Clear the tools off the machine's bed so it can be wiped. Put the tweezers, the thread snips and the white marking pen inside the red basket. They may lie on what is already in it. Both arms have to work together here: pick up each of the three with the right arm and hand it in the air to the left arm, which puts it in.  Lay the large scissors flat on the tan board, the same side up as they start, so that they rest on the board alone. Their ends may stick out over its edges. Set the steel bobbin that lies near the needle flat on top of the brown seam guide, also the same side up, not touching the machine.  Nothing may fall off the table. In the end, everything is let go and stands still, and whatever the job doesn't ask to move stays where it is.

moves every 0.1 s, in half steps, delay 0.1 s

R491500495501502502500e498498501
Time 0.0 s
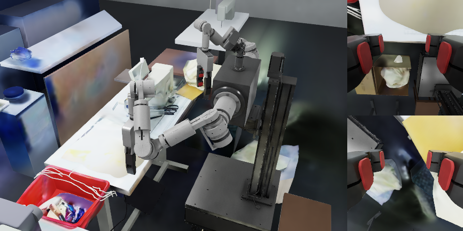C534 R554785759500600500467500594106e592716796 L455785566498600500538501592106e471722520

R471500486500508506500e496494500 L496494506
R446504468496514512500e492490497 L496494506
R423504451495518519500e490486496 L499496503
R408502436494522522500e483480494 L498496501
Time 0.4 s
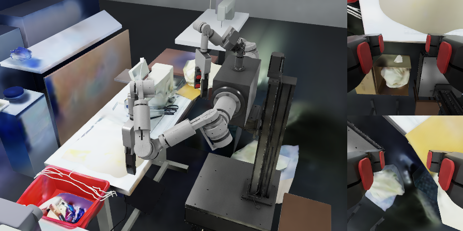C534 R549786755496600498471501596106e591716795 L455785566498600500538501592106e471722520

R395500419490526523500e479474491 L497496503
R392496407486526525500e479470491
R396492399484526526500e481468490
R405490396482524524500e481464490
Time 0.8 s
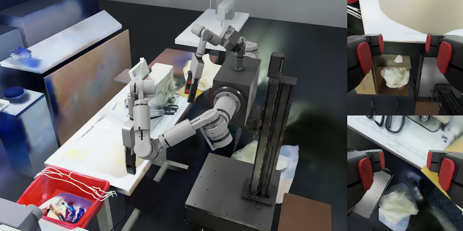C534 R525787734477597492491506599106e587710793 L455785566498600500538501592106e471722520

R416488398478522521500e486464491
R430488401478520520500e487462490
R446490407478518515500e487464490
R460488421480516510500e487466490
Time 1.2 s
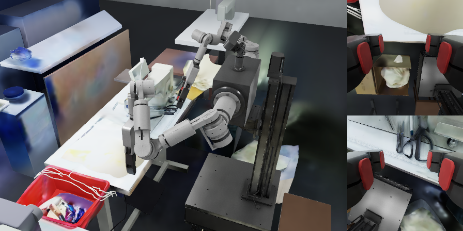C534 R509786712461590482504522598106e583703791 L455785566498600500538501592106e471722520

R472490436483512507500e490472491
R479490452488508507500e496478495
R489494477493506505500e499486498
R494496496e502494499
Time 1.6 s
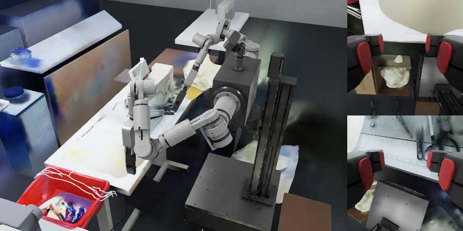C534 R504784698455586475510533594106e581698789 L455785566498600500538501592106e471722520

R495496504
R496498506
R496498506
R497498503
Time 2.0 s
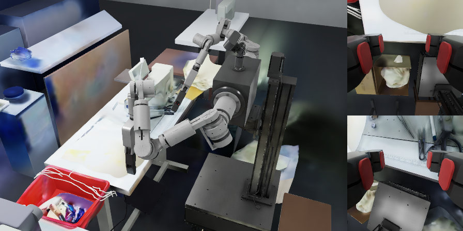C534 R504784698454585475510533594106e581697789 L455785566498600500538501592106e471722520

hold
R495500498e500504500
R482502488498496505500e496514500
R468506474496492510500e496530500
R452508461494490513500e488544496
